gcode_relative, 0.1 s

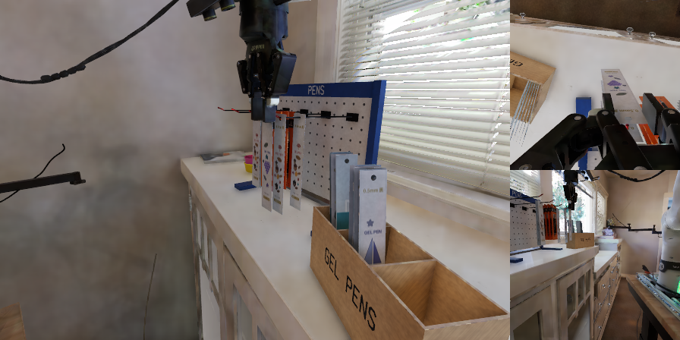R 493 -128 237, -1 0 -100, 22 98 0, 33. Camera 163 -463 272, 66 70 -27, 73 -68 0

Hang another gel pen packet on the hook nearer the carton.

G91 G1 X1.2 Y-0.3 Z-0.1 A0.0 B0.0 C0.0 S19.2
